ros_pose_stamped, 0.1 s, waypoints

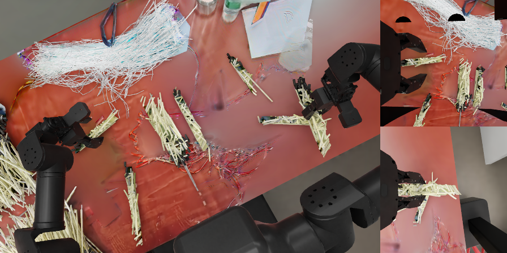R 218 -515 101, -17 2 -98, 15 99 -1, 36. L 529 205 85, 4 -31 -95, -99 -12 -1, 76. Camera 201 -15 1264, 15 -8 -99, -46 -89 0
right_pose: {position: {x: 0.2177, y: -0.5146, z: 0.1013}, orientation: {x: -0.078, y: -0.993, z: -0.004, w: 0.088}}
right_gripper: {position: 0.0363}
left_pose: {position: {x: 0.5294, y: 0.2045, z: 0.0851}, orientation: {x: 0.737, y: -0.657, z: 0.120, w: 0.103}}
left_gripper: {position: 0.0764}

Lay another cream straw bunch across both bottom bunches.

right_pose: {position: {x: 0.2180, y: -0.5149, z: 0.1017}, orientation: {x: -0.078, y: -0.993, z: -0.005, w: 0.088}}
right_gripper: {position: 0.0000}
left_pose: {position: {x: 0.5341, y: 0.2190, z: 0.0740}, orientation: {x: 0.772, y: -0.611, z: 0.137, w: 0.109}}
left_gripper: {position: 0.0770}
